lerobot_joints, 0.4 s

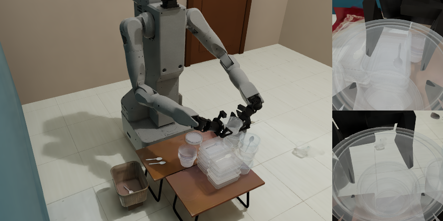R joints -19 -3 23 72 13 -10 63, 606 120 253, 12 90 -42, 99 -13 1, 80. L joints 20 37 -29 -74 19 -1 65, 605 175 253, 17 -89 -42, -98 -18 0, 85. Torso joints -565. Base. Camera 1662 -852 1338, -73 39 -56, 47 88 0
{"right_j1.pos": -19.2, "right_j2.pos": -3.2, "right_j3.pos": 23.2, "right_j4.pos": 71.9, "right_j5.pos": 12.6, "right_j6.pos": -9.7, "right_j7.pos": 63.3, "right_grip.pos": 89, "left_j1.pos": 19.9, "left_j2.pos": 37.0, "left_j3.pos": -29.4, "left_j4.pos": -74.2, "left_j5.pos": 19.2, "left_j6.pos": -0.8, "left_j7.pos": 64.6, "left_grip.pos": 95, "t1.pos": -565.4, "forward.pos": 0.0, "left.pos": 0.0, "turn_left.pos": 0.0}

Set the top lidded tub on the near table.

{"right_j1.pos": -12.2, "right_j2.pos": -7.1, "right_j3.pos": 21.4, "right_j4.pos": 81.2, "right_j5.pos": 11.3, "right_j6.pos": -12.5, "right_j7.pos": 62.6, "right_grip.pos": 86, "left_j1.pos": 17.5, "left_j2.pos": 37.2, "left_j3.pos": -31.1, "left_j4.pos": -79.4, "left_j5.pos": 18.5, "left_j6.pos": 0.9, "left_j7.pos": 63.5, "left_grip.pos": 92, "t1.pos": -565.4, "forward.pos": 0.0, "left.pos": 0.0, "turn_left.pos": 0.0}
